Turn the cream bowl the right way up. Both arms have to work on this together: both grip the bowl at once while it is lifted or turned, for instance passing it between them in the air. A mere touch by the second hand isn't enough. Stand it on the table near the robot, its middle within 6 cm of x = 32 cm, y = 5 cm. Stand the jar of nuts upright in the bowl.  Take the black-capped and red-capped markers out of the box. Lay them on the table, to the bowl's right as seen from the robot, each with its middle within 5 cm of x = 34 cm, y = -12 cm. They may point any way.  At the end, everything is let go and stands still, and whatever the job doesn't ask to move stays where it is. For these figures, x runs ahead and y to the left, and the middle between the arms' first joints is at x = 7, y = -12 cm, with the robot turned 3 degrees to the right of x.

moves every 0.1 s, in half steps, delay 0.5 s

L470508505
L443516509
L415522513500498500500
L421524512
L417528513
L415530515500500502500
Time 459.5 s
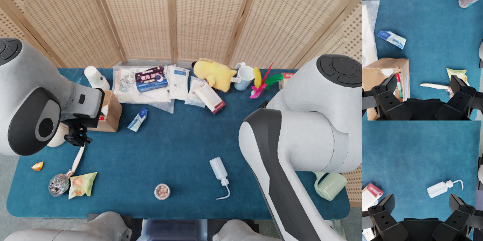C569 R554643293502600500493500400085e547559174 L428641300500600500492500400085e421559181

L407532516
L423528514
L421528512
L417528515498502500500
L407528516
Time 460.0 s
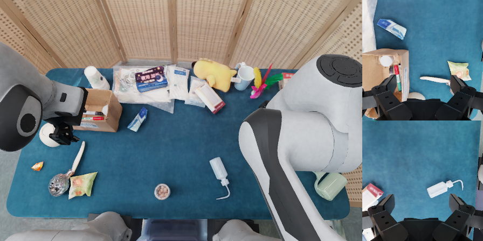C569 R554643293502600500493500400085e547559174 L416643302500600501495501400085e421558183

L420522516
L416524517498500502500
L414524519
L404528521
L420524516
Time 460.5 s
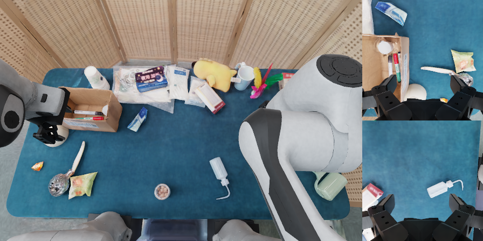C569 R554643293502600500493500400085e547559174 L404647303500600501496501400085e421556187

L416526517498502502500
L412526518
L404528519498500502500
L417524515
L413526515
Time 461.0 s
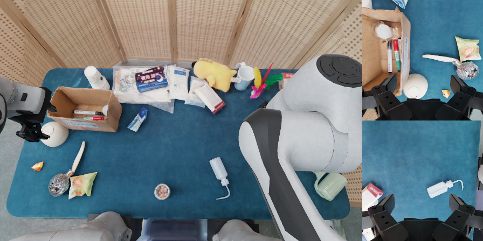C569 R554643293502600500493500400085e547559174 L388652306501600501498501400085e420553195

L412528518
L406528519498502500500
L420526516
L428524517
L438522518500500500500
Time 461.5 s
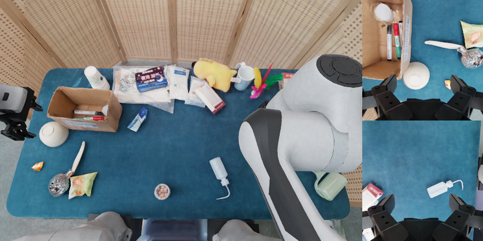C569 R554643293502600500493500400085e547559174 L373655308501600501500501400085e418552204

L446520516
L451518514
L459516512
L465514511
L471512510
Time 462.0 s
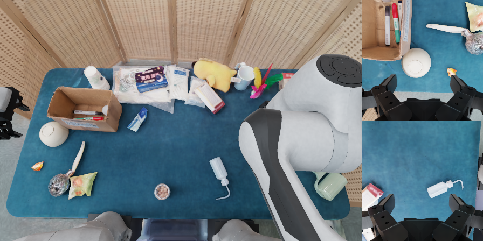C569 R554643293502600500493500400085e547559174 L359659310500600500500500400085e415551214

L473510508
L475510508
L475510508
L479510507
L484510504
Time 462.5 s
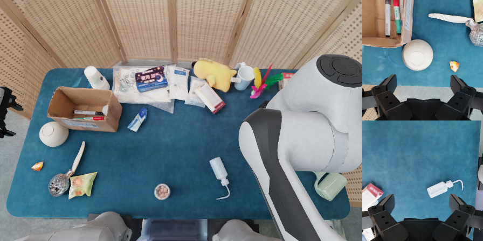C569 R554643293502600500493500400085e547559174 L352661312499600500501500400085e414551220

L488508504
L492506503
L495506505
L494506503
L494506503
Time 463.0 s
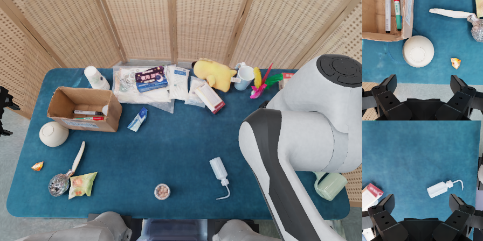C569 R554643293502600500493500400085e547559174 L349662312499600500501500400085e413551223

L496504501
hold
hold
hold
hold
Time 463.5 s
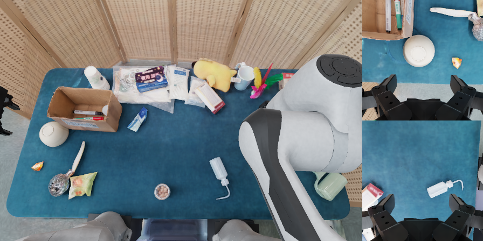C569 R554643293502600500493500400085e547559174 L348662313499600500500500400085e413551224

L505528505500498498490
L509558509500498498490
L512582510498500500494
L516602510498500500490
L520606509498500500490
L522600511498500500490
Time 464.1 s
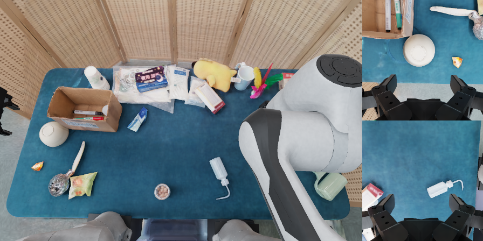C569 R554643293502600500493500400085e547559174 L347663313500600500500500400083e412551226

L522572509
L520560509498502500490
L520548509500502500490
L517544507502502500493
L517540505
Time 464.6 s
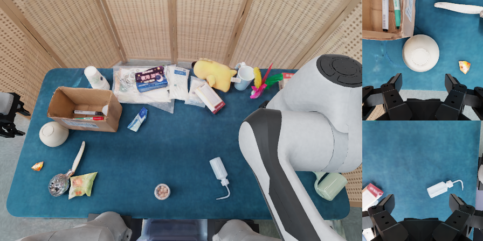C569 R554643293502600500493500400085e547559174 L348677315500600501501501400066e411553234

L519534503
L518530501
L518526501
L516524502
L516524502
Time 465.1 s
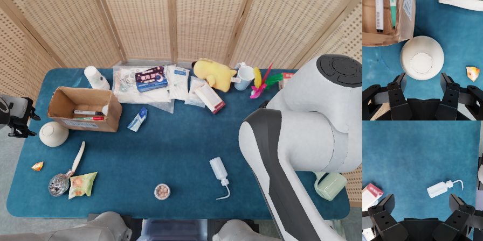C569 R554643293502600500493500400085e547559174 L349686316500600500501500400054e411555243

L516522502
L516516502
L514510500
L514506500
L514502498
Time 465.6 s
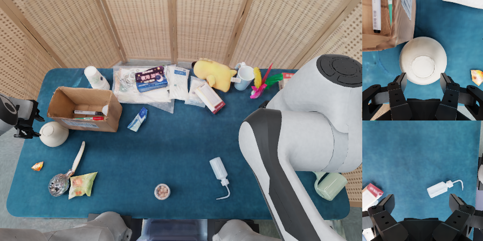C569 R554643293502600500493500400085e547559174 L350692317500600500501500400054e410557247

L514502500
L512502498
L510502498
L506500497
L504498497
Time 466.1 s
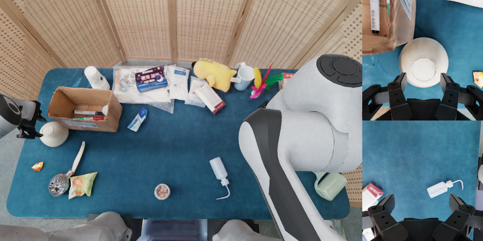C569 R554643293502600500493500400085e547559174 L350694317500600500501500400054e410558249

L502496498
L502494500
L502494500
L502496500
hold
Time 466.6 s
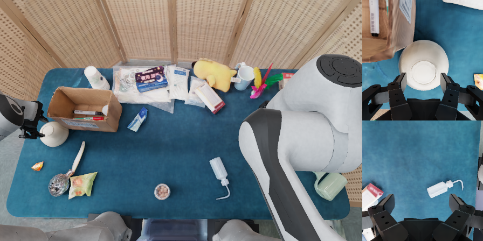C569 R554643293502600500493500400085e547559174 L351695317500600500500500400054e410558249

hold
hold
hold
hold
L498510500
L498520500
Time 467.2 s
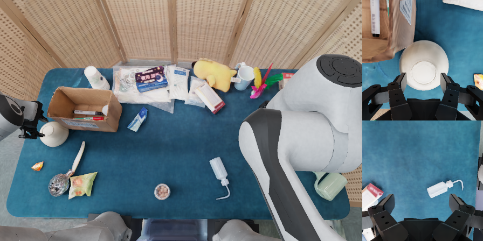C569 R554643293502600500493500400085e547559174 L352694317500600500500500400054e410557249

L498526500
L496530501
L494532501
L490532503
L490530503
L488528504
L488526504
L488522504
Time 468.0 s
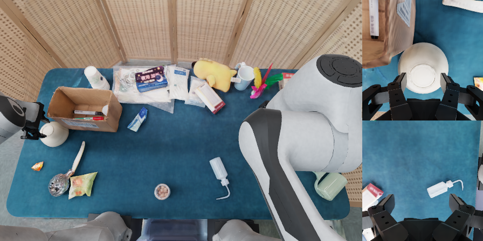C569 R554643293502600500493500400085e547559174 L353696317501600501501501400054e410558249

L488516504
L491514505
L491512505
L491510505
L491508505
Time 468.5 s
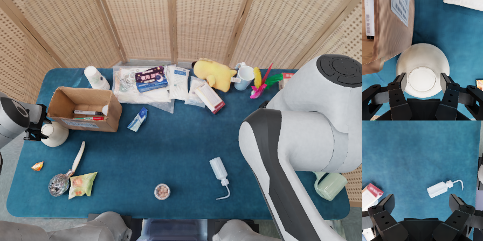C569 R554643293502600500493500400085e547559174 L353699316501600501501501400054e410559252

L493504505
L495502505
hold
hold
hold
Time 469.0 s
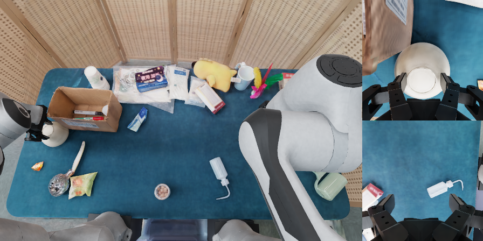C569 R554643293502600500493500400085e547559174 L352701316500600501500501400054e410559253

hold
hold
L502498500498500500494
L502498500498500500494
hold
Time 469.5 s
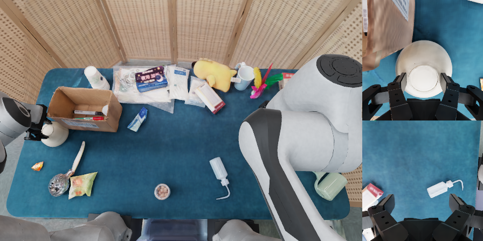C569 R554643293502600500493500400085e547559174 L351701317500600500500500400054e409560254

L505504493
L505504495
L505504495
L505504495
L505504495
L505504495
L503504495
L503504495
L503504495
L503504495
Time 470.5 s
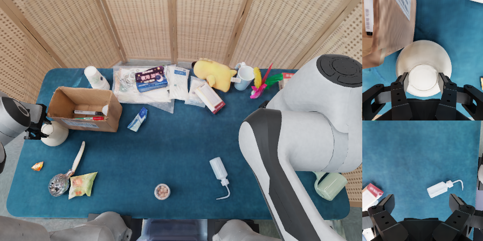C569 R554643293502600500493500400085e547559174 L351701318499600501500501400048e409560254

L503504495
L503504495
L503504495
L503504495
L503504495
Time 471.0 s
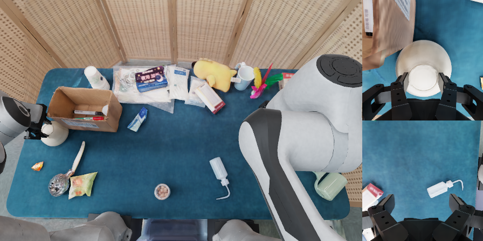C569 R554643293502600500493500400085e547559174 L351701318499600500500500400048e409560254

L503504495
L503504495500500498460
L503504495500500498460
L503504495500500498460
L503504495500500498460
L503504495500500498460
L503504495
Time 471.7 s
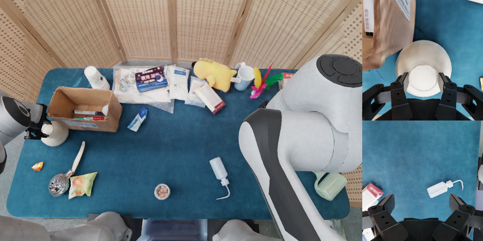C569 R554643293502600500493500400085e547559174 L351701318499600500500500400047e409560254

L503504495
L503504495
L503504495
L503504495
L503504495
L503504495
L503504495
L503504495
L503504495
L503504495
L503504495
L503504495
L503504495
L503504495
L503504495
L503504495
L501488496
L499474494
L493444495
L488416498
L483408505
L482388513508498501490
L482376513510498500490
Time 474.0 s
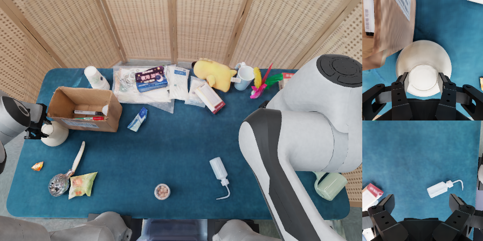C569 R554643293502600500493500400085e547559174 L351700317500600500500500400046e409560253

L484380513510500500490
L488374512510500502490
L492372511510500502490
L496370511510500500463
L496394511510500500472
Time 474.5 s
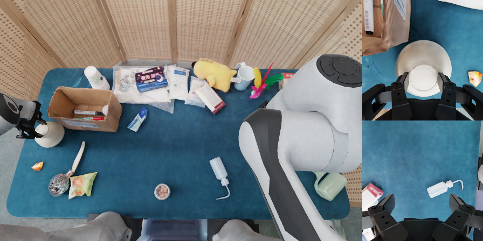C569 R554643293502600500493500400085e547559174 L350693315501600495500495400046e410557248

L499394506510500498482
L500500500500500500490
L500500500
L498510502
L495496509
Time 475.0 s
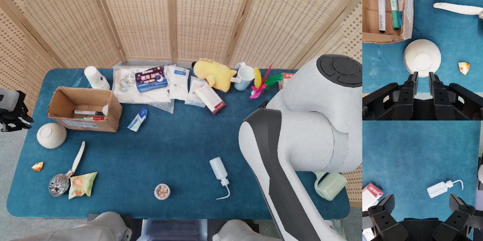C569 R554643293502600500493500400085e547559174 L349676316501600495500495400014e411554238

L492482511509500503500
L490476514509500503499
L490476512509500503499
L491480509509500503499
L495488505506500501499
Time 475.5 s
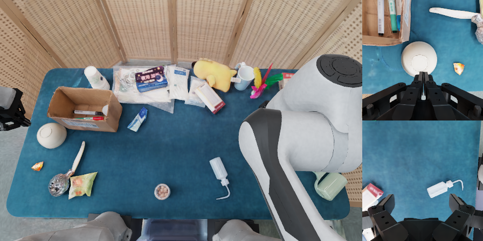C569 R554643293502600500493500400085e547559174 L350674315502600492500492400001e412553236

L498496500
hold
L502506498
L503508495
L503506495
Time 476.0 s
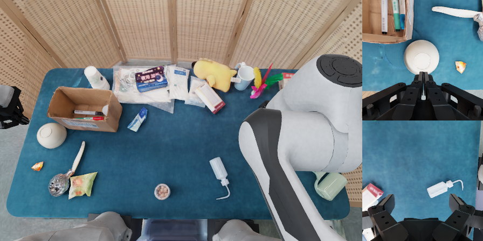C569 R554643293502600500493500400085e547559174 L349672316501600494500494400001e412553236

L502506498
hold
hold
hold
hold
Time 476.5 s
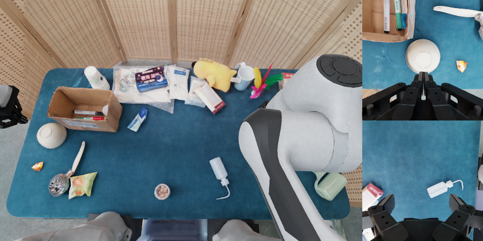C569 R554643293502600500493500400085e547559174 L349671316501600496501495400001e412553235

L498530502504502501526
L499556504506500501526
L499576504508500501522
L501568504504500499513
L499564504504500499532
L497552509504500499527
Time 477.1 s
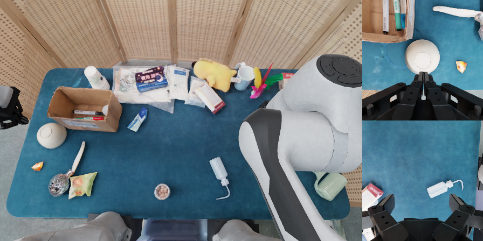C569 R554643293502600500493500400085e547559174 L349672316501600496501496400003e412553235

L498546510504500499524
L499542508504500499515
L499536508504500499506
L499532508
L499528508
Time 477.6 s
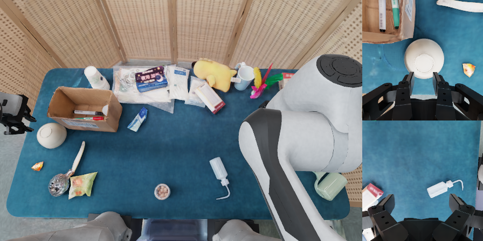C569 R554643293502600500493500400085e547559174 L348682316499600500501500400035e411554239

L499528508
L499528508502502500500
L499524508
L499520506
L499514506
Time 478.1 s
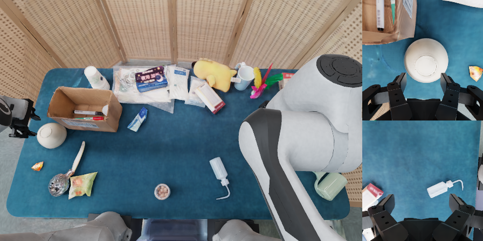C569 R554643293502600500493500400085e547559174 L348688316499600502501502400055e410555244

L501508506
L501506506
L501506506
L501506506
L499506504
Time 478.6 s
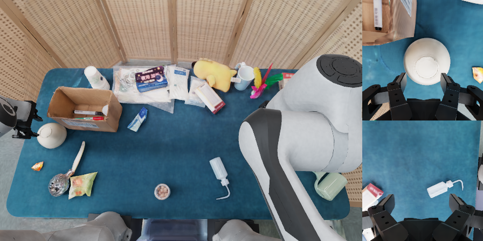C569 R554643293502600500493500400085e547559174 L348691317498600503500503400055e410556246

L499504504
L496500503
L496498503
L497496505
L496498503
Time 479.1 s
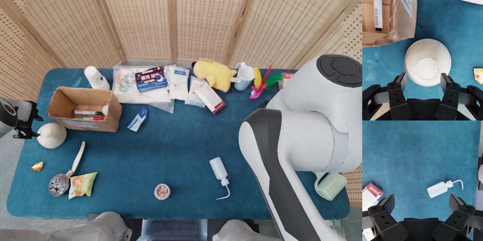C569 R554643293502600500493500400085e547559174 L348692317499600503500503400055e410557247

hold
hold
hold
hold
hold
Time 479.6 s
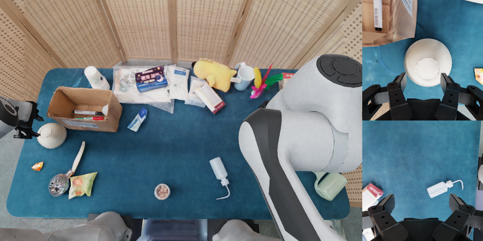C569 R554643293502600500493500400085e547559174 L348692317499600503500503400055e410557247

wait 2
L504508497
L505516493498498498500
L507522491
L505520493
L505520493496500501500
L505518493
L505518493498500500500
L503518493
L503518493
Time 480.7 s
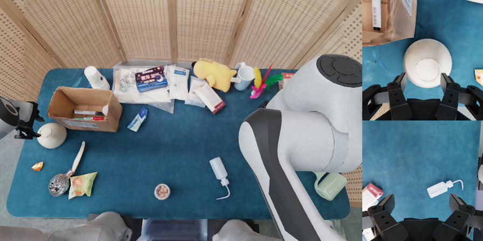C569 R554643293502600500493500400085e547559174 L348694317500600502501502400055e410557249

L501512496
L500508498
L500504498
hold
hold
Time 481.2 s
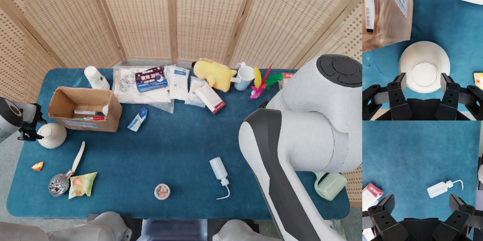C569 R554643293502600500493500400085e547559174 L349697316501600500501500400055e409558251

hold
hold
L504502497
L504502497
L504500497
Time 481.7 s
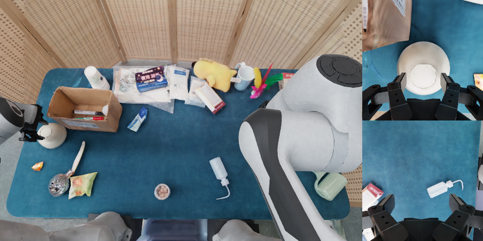C569 R554643293502600500493500400085e547559174 L349698315501600500501500400055e409559251

hold
hold
hold
hold
L500502500
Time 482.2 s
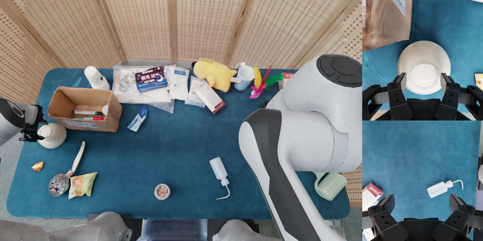C569 R554643293502600500493500400085e547559174 L349699315500600500501500400055e409559252

L500506500
L500510500
L500514498
L498518498
L496520501
L496516501
L496512501
L496510503
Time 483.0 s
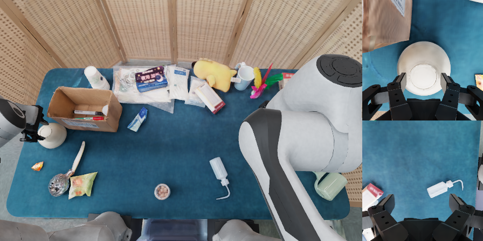C569 R554643293502600500493500400085e547559174 L350699315500600501501501400055e409559252

L496506503
L496506503
L496506503
L496504503
L496502503
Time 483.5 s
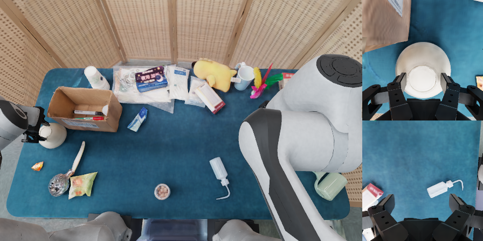C569 R554643293502600500493500400085e547559174 L350701315500600501501501400055e409559253

L496500503
L496500503
L496500503
hold
hold
L500500502498500498494
